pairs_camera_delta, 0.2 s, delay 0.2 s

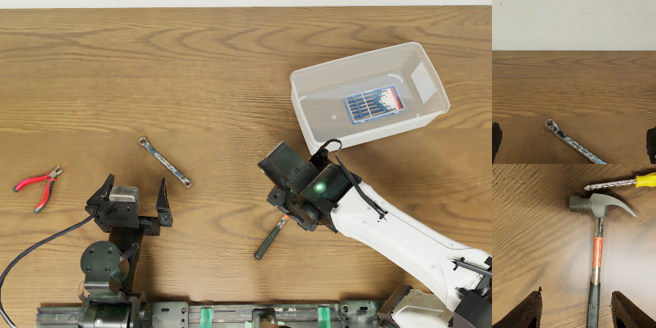R 87 75 826, -11 13 99, 80 60 1, 47. L -201 35 772, 7 -89 46, 100 7 -1, 94. Camera 904, 0 -33 -95

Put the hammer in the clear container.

R: position x=+4 y=+20 z=+66 rotation rx=-6.7 ry=+7.8 rz=-2.1 grip=-1 | L: position x=+0 y=+0 z=+0
